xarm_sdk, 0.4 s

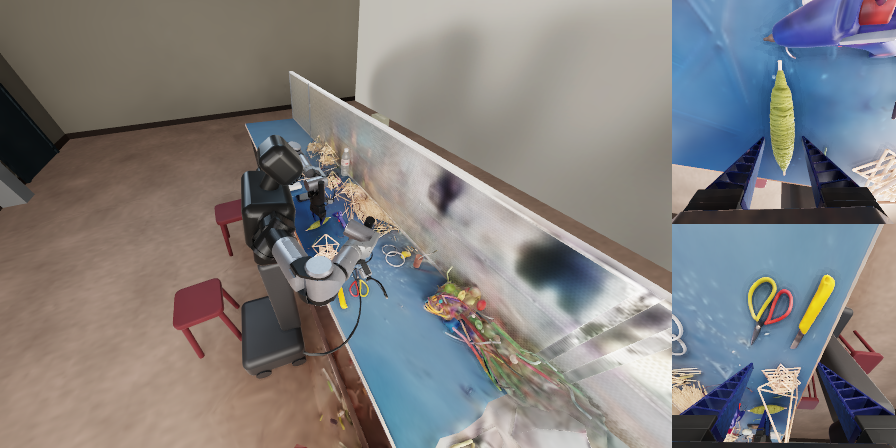R 273 -254 130, -5 17 -98, -97 -25 0, 95. L 247 198 35, 2 0 -100, 39 -92 1, 56. Camera 28 -843 993, 22 70 -68, 95 -31 0
right.set_servo_cartesian([273.3, -254.4, 129.8, 179.8, 10.0, -75.3])
right.set_gripper_position(781)
left.set_servo_cartesian([246.8, 198.5, 35.5, 179.6, -0.8, 22.9])
left.set_gripper_position(460)

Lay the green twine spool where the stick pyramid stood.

right.set_servo_cartesian([273.3, -254.4, 129.7, 179.8, 9.9, -75.2])
right.set_gripper_position(787)
left.set_servo_cartesian([246.2, 199.1, 21.2, 179.9, -0.4, 23.3])
left.set_gripper_position(136)
